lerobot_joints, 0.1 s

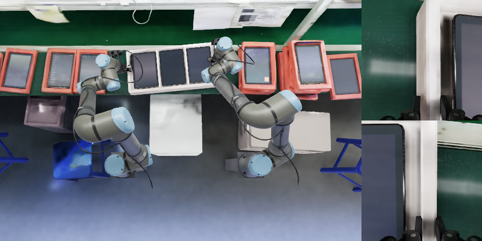R joints -61 -121 -90 -55 89 23, 653 -194 68, 9 1 -100, 10 -99 0, 19. L joints -72 -110 -111 -44 75 10, 601 380 65, 19 -23 -95, 10 -96 26, 27. Camera 10 14 1652, 16 1 -99, 0 -100 -2
{"right_j1.pos": -60.9, "right_j2.pos": -121.0, "right_j3.pos": -90.4, "right_j4.pos": -54.9, "right_j5.pos": 89.4, "right_j6.pos": 23.2, "right_grip.pos": 21, "left_j1.pos": -71.9, "left_j2.pos": -109.7, "left_j3.pos": -111.2, "left_j4.pos": -43.6, "left_j5.pos": 74.5, "left_j6.pos": 10.1, "left_grip.pos": 31}

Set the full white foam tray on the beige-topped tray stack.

{"right_j1.pos": -60.9, "right_j2.pos": -121.0, "right_j3.pos": -90.4, "right_j4.pos": -54.9, "right_j5.pos": 89.4, "right_j6.pos": 23.2, "right_grip.pos": 0, "left_j1.pos": -72.0, "left_j2.pos": -109.8, "left_j3.pos": -111.2, "left_j4.pos": -43.3, "left_j5.pos": 74.5, "left_j6.pos": 10.0, "left_grip.pos": 30}
